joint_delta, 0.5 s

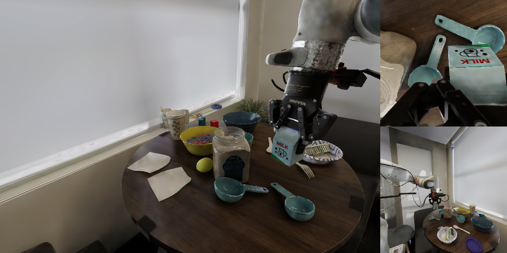R joints 14 -22 6 -130 10 114 -55, 426 196 165, 8 15 -99, -95 30 -3, 52. Camera 293 622 393, 68 -62 -38, -70 -71 -8

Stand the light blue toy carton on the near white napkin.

R498658543680480483681461
